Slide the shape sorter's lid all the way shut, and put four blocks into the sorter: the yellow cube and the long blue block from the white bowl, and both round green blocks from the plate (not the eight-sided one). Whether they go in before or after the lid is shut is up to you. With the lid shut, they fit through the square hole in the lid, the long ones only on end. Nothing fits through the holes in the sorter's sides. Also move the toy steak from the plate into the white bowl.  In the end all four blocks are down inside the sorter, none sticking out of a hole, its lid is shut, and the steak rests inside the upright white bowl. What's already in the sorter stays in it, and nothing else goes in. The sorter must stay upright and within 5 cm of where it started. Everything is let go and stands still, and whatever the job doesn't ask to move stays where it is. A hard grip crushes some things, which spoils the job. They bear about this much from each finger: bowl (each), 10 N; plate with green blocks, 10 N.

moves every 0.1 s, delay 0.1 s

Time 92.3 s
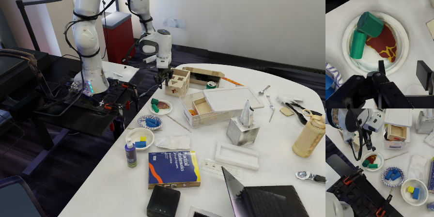C541 R499709539499600499579501561045e444547539

R472520472501515499500
R480516481500510500500
R485521485500508500500
R489522489500507500500
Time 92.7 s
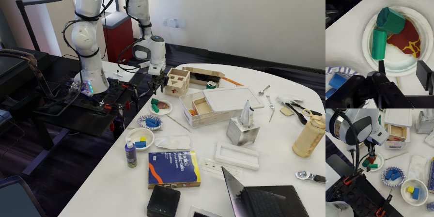C541 R492714530500600500587500549045e448549535

R490523491500506500500
R491520492500504501500
R494518494500503501500
R498516497
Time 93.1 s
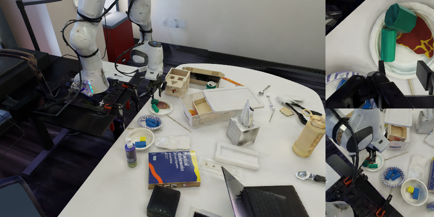C541 R489720527500600500590500544045e453553531

R501514498
R502513499
R502513499500501500500
R502513499
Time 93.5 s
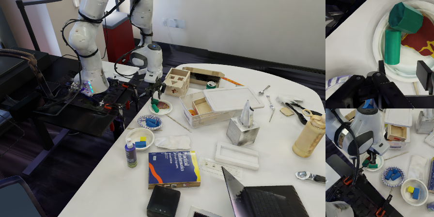C541 R488724527499600500590501543045e457556530

R501512499
R501511499500501500500
R502508499
R502505499
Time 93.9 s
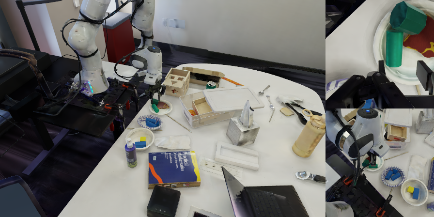C541 R488727526499600500591501542045e460559529

R503503500
R502501500
R502501500
hold
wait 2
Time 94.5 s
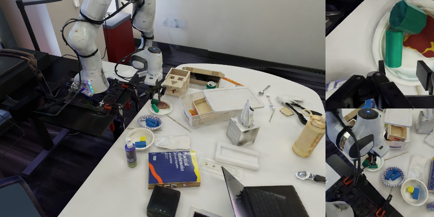C541 R488727526500600500591500542045e461560529

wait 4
R499513502
R497526505
R497534504
R498538502
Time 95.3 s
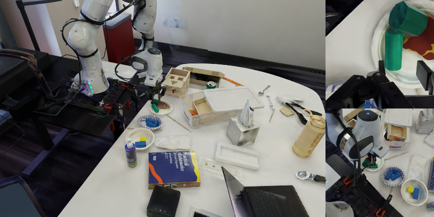C541 R488730527500600500591500542045e463563528

R500534501
R502528500
R503518500
R503509500
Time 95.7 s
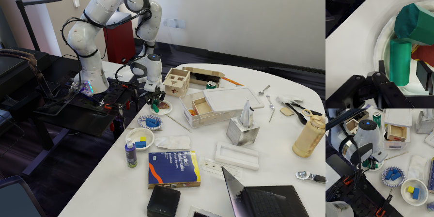C541 R487740527499600500591501541045e470572527

R502503501
R502500501
hold
hold
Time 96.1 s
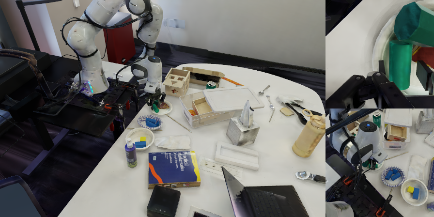C541 R487741527499600500591501541045e471574527

R501499500500498499460
R500499500500498500460
R499499500500499500460
R498499499500500500468
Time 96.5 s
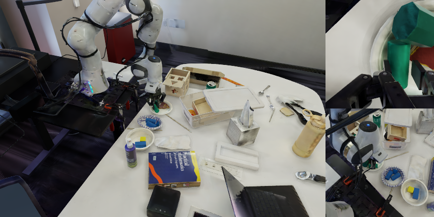C541 R488741528500600500591500542030e471574527

R498499499500500500472
R498499499500500500472
R498499499500500500472
R498499499
